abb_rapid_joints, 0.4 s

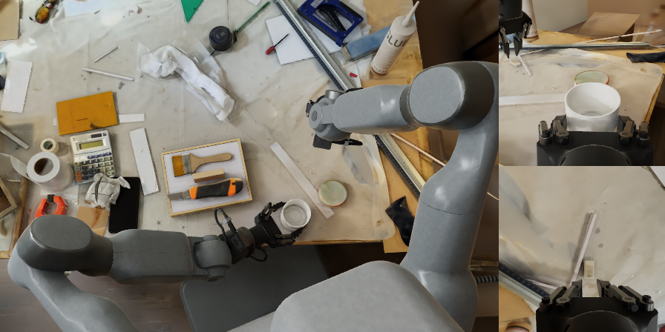R joints 66 66 -144 107 6 -14 -26, 522 -337 31, 40 -25 -88, 53 85 0, 24. L joints 153 68 -68 -116 -71 -15 -22, 275 -152 22, 14 -86 -48, -99 -16 0, 71. Camera 127 41 1193, 26 -11 -96, -38 -93 0
T_ROB_R: MoveAbsJ [66.1,65.9,-144.1,107.0,6.2,-13.6,-25.6], vmax, fine, tool0;
T_ROB_R: g_MoveTo 24.1;
T_ROB_L: MoveAbsJ [152.5,68.4,-68.1,-115.9,-70.9,-14.8,-22.2], vmax, fine, tool0;
T_ROB_L: g_MoveTo 71.2;

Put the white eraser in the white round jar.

T_ROB_R: MoveAbsJ [63.0,66.0,-143.7,105.7,6.2,-15.1,-24.7], vmax, fine, tool0;
T_ROB_R: g_MoveTo 24.0;
T_ROB_L: g_MoveTo 30.9;
